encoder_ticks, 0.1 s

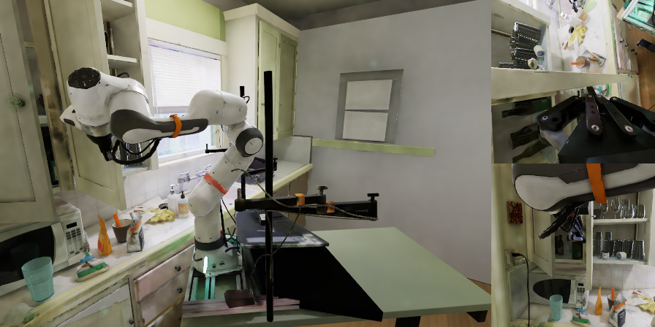R joints -9 -42 42 -116 -21 80 -14, 315 135 542, 25 -69 -68, -47 53 -71, 0. Camera -94 1001 715, -7 -97 -23, -100 8 0
1949,1575,2522,724,1809,2962,1894,0

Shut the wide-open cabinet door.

1983,1489,2469,650,1792,2943,1864,0
